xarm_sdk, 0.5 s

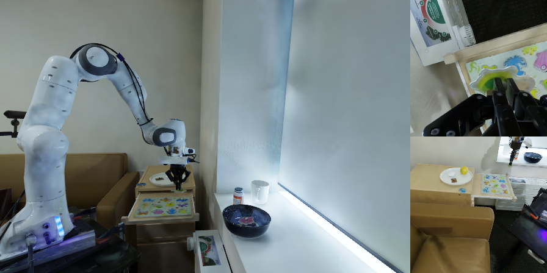R 503 -140 115, -1 -2 -100, -42 91 -2, 11. Camera -204 -851 506, 79 60 -13, 61 -79 0
arm.set_servo_cartesian([502.8, -139.6, 115.1, -179.0, -0.8, -155.0])
arm.set_gripper_position(107)

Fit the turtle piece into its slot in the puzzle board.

arm.set_servo_cartesian([497.7, 0.7, 38.4, -181.2, -0.1, -171.2])
arm.set_gripper_position(2)
